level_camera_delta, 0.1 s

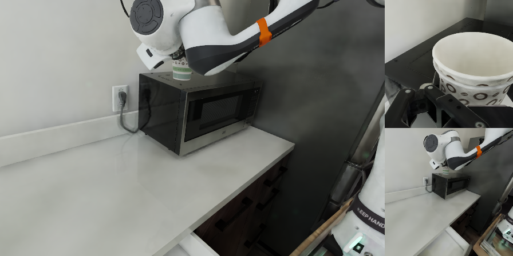R -20 76 755, 18 27 95, 98 0 -19, 78. Camera 503, 5 41 91, 99 -12 0

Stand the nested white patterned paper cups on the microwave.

R504499538501495499499
